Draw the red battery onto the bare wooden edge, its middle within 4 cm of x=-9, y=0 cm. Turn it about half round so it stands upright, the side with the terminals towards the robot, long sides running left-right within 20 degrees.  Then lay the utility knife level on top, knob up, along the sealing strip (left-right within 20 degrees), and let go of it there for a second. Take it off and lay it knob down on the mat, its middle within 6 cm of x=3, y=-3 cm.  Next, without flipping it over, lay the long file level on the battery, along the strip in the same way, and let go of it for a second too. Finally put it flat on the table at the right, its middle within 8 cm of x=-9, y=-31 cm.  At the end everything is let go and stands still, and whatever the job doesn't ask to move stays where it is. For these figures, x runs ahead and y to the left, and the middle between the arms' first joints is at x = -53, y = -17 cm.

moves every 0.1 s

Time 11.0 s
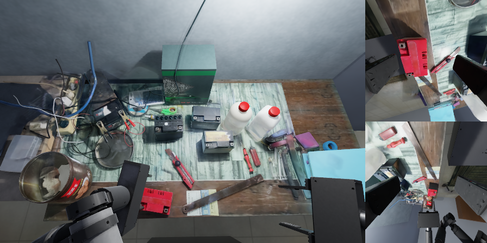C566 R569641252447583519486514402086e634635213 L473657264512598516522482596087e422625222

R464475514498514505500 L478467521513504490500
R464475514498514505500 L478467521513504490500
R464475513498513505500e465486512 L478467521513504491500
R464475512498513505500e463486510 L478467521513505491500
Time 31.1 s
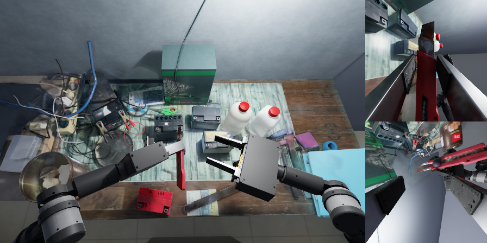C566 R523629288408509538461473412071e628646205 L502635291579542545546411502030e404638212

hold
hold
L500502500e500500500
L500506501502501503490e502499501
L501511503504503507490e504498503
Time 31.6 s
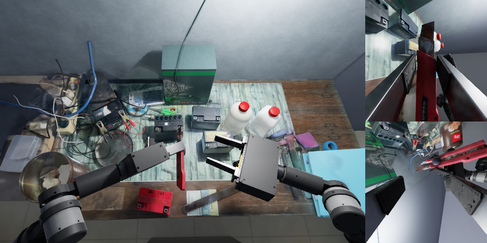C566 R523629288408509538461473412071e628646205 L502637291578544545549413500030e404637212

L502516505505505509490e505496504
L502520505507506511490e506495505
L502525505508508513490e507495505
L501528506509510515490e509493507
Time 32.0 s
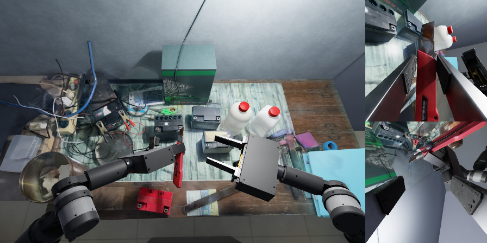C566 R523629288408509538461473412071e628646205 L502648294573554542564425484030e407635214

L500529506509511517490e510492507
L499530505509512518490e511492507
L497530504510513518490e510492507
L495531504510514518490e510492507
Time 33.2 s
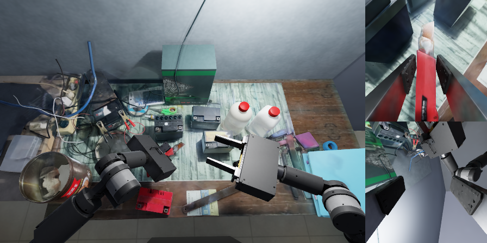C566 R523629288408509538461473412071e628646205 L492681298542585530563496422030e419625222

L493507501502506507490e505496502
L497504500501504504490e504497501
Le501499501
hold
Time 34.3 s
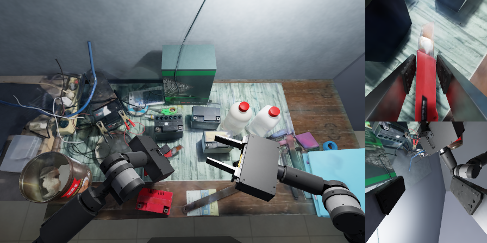C566 R523629288408509538461473412071e628646205 L491687298539587529559500419030e420626222

L500510500e505510496
L500509500e505509496
L500507499
L500503500500499500526
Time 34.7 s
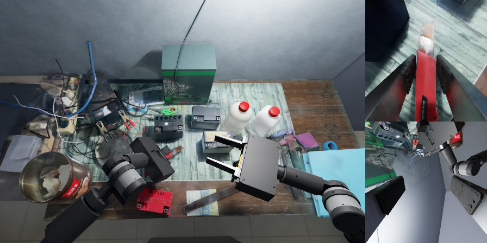C566 R523629288408509538461473412071e628646205 L491690298539587529559501419035e421628221

L500501500500499500526
L500500500500500500515
hold
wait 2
L500493500
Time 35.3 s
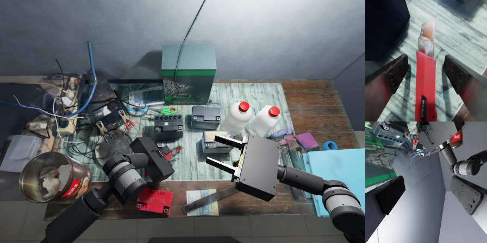C566 R523629288408509538461473412071e628646205 L491690298539587529559501420055e421628221

L500486500
L497478499
L494473498499499500500
L482470494498496502500
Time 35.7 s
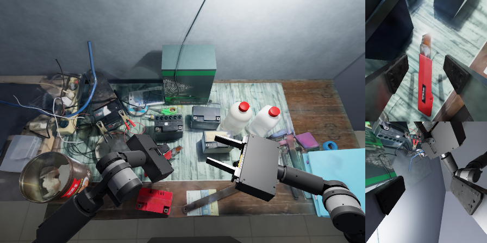C566 R523629288408509538461473412071e628646205 L489680297538588529561500420055e419625222

L471467490497495503500
L467468488497495504500
L467467488497494504500
L466467488497494504500
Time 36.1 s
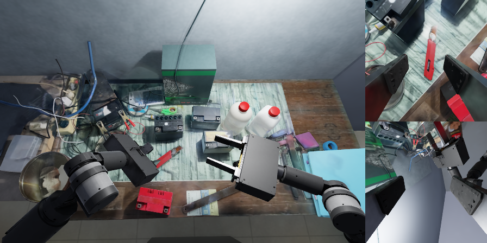C566 R523629288408509538461473412071e628646205 L475665291530591528567500426055e411619223

L466467488497494504500
L467468488497494503500e489489500
L467467487497494503500e491489500
L467467487497494504500
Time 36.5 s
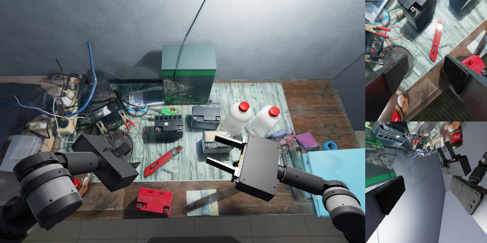C566 R523629288408509538461473412071e628646205 L461651286523594526574500433055e405614223

L468467488497494504500
L482481493498497502500
L496495499
hold
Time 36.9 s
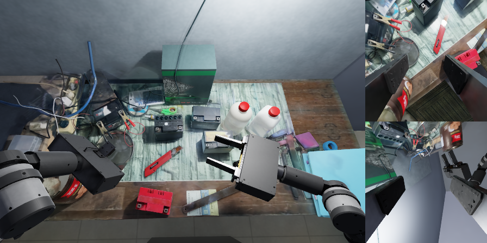C566 R523629288408509538461473412071e628646205 L454644284520595525577501436055e402609223

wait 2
R500503500500499499500e500499501
R499514500501498494500e498497503
R499528500503496489500e496495505
R501539499505493485500e494493507
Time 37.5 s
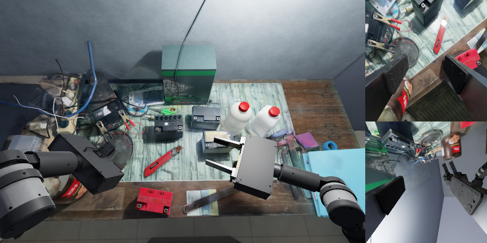C566 R524639288408519535462481410071e627645207 L454644284520595525577501436055e402609223

R503547496505490482500e493491509
R506552492505487480500e491488511
R511554487504484479500e491487511
R515552482504482480500e490486511
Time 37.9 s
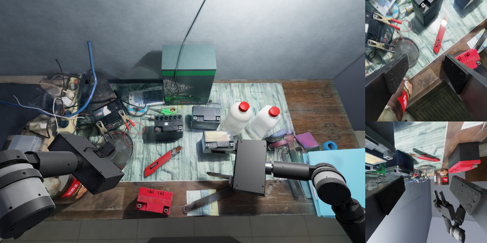C566 R527662284413545517480498402071e624640211 L454644284520595525577501436055e402609223

R519547478504480482500e490486510
R522541474502479484500e490486510
R524533472501479487500e491486509
R525525472500480489500e492487508
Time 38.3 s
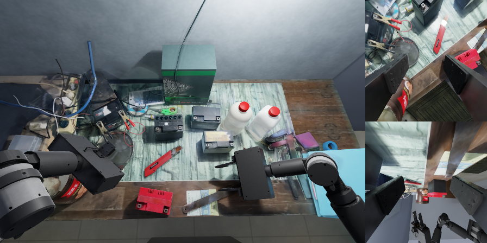C566 R537679272424564492512503401071e620634215 L454644284520595525577501436055e402609223

R523518473499482492500e492488507
R519511477499485495500e494490505
R515507483499489497500e495492504
R509503491499493498500e496495503
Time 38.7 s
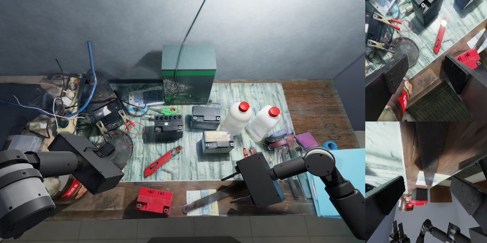C566 R545684263432569477533500405071e618631217 L454644284520595525577501436055e402609223

R503501497e498497501
hold
hold
hold
hold
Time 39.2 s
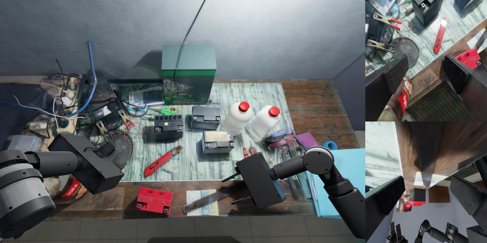C566 R545684262433569475534500406071e616630218 L454644284520595525577501436055e402609223

R494501498500500500476
R489502496500500500476
R487503495500500500492
R488503495
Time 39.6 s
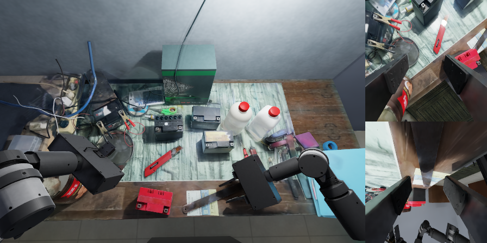C566 R541685261432569475534500406049e615631217 L454644284520595525577501436055e402609223

R488503495
R487503495
R487503495
R488503495
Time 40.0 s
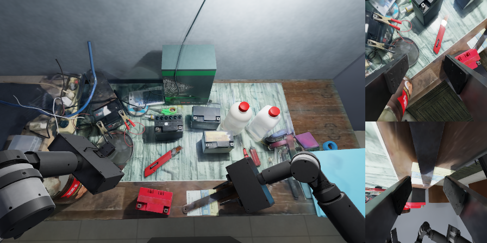C566 R535686259432569475534500406049e613632216 L454644284520595525577501436055e402609223

R488505496
R488506496500499501500
R488505495
R493503497
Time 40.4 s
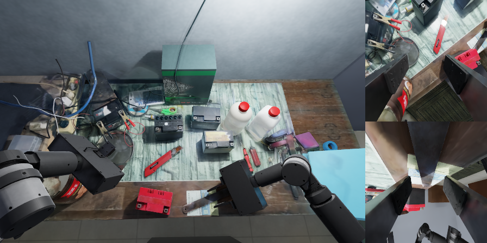C566 R531688257432569474535500406049e610633215 L454644284520595525577501436055e402609223

R498506499
R500511500
R500510500
R499506500
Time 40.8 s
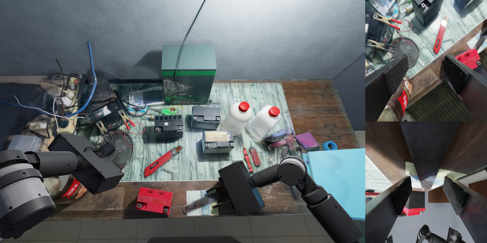C566 R530691257432569474535500406049e609634215 L454644284520595525577501436055e402609223

R500503500500500500460
R500501500500500500460
R500500500500500500475
R500500499500500500475
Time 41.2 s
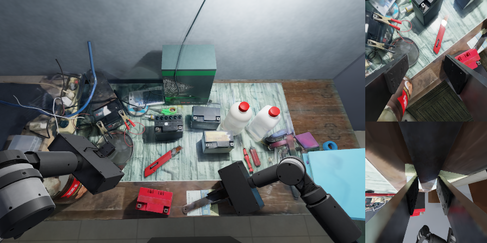C566 R530692257432569474535500406027e609634215 L454644284520595525577501436055e402609223

R500500500500500500475
R500495500
R500489500
R497484499500501500490
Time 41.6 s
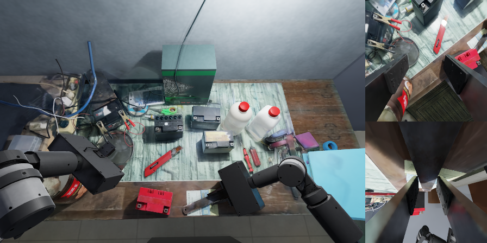C566 R530690257433569475535500406027e609634215 L454644284520595525577501436055e402609223

R493480500500502500490
R481479499500505500490
R470477498500508500490
R465475498501509500490
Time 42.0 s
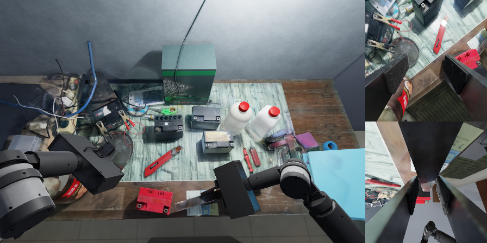C566 R521680257431570481526499403027e609634215 L454644284520595525577501436055e402609223

R463474498501509500490
R462473498500509501490
R462472498500509500490
R462473498501509500490
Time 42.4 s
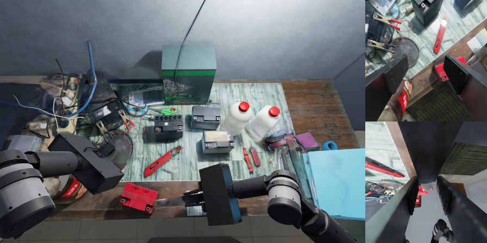C566 R505669256429570491511499401027e603633215 L454644284520595525577501436055e402609223

R461472498501510501490e485486503
R478484498500505500490e493490503
R496496499
hold
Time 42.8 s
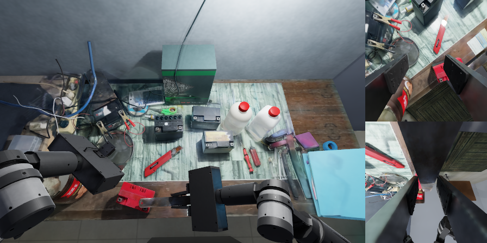C566 R497663255429570496505499400027e600629216 L454644284520595525577501436055e402609223

hold
hold
hold
R504500500500501500490 L502504495500506501531
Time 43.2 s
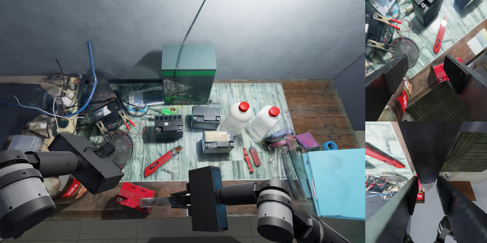C566 R497663255429570496505499400027e600630216 L454644283520595524576501435066e402609223

R509500500 L504507490499512502531
R508500500500501500490 L503506491499510502507
R510500500500502500490 L502505493499509502500
R513500499500502500490 L503506491499511503500e508509501
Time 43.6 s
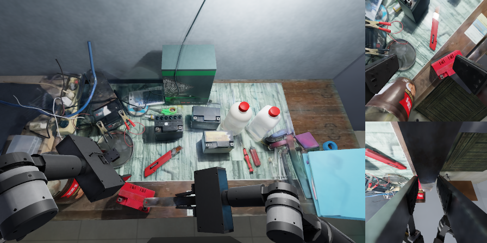C566 R501663255429570498503499400027e604632215 L455647279520596519564502423086e402610223

R513500499500502500490 L504506491500511502500e509511500
R513500500500502500490 L504507491499511502500
R514500500500502500490 L503506491499511503500
R514500500500503500490 L504505492499511502500
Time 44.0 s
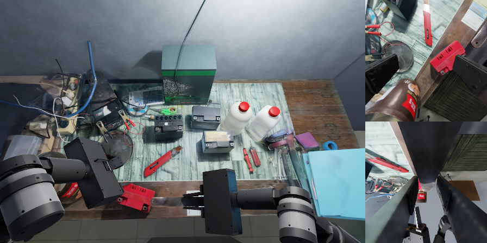C566 R507663254428570500500499400027e609635214 L457650276519597515549504413086e404613223

R513500499 L504506491499511502500
R514500499500502500490 L504506491500511502500e507508500
R514500500 L503507491499511502500e508509500
R513500500500502500490 L503507491499510503500
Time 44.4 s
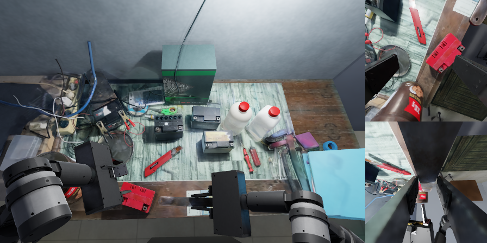C566 R513663254428570502497499400027e614637213 L458653272518598511533504406086e406615223

R513500500500503500490 L503506491500511503500
R514500500 L503506491499511502500
R514500500500502500490 L504507491499511502500
R514500499500503500490e506510493 L504507492499511502500
